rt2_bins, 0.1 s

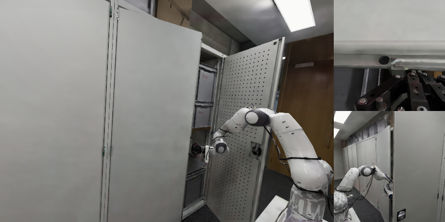R 727 67 410, 69 72 -8, 7 5 100, 1. Camera -48 903 835, 80 -59 -9, -58 -81 9

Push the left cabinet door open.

0 118 132 128 129 128 132 251
